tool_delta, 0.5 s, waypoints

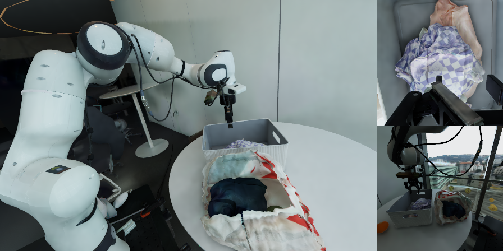R 149 346 730, 0 100 3, 22 -3 98, 61. Camera 564, -8 39 92, 98 20 0

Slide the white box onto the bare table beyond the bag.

R580513498504500498507
